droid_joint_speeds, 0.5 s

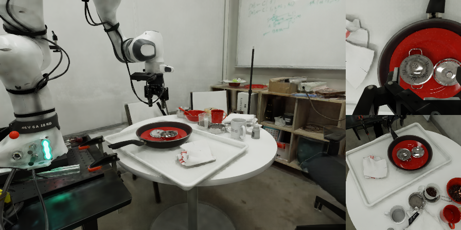R joints -21 9 27 -141 -8 150 -3, 477 61 215, 0 1 -100, -28 96 1, 81. Camera 32 -776 450, 52 81 -28, 84 -55 -3

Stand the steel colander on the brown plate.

done
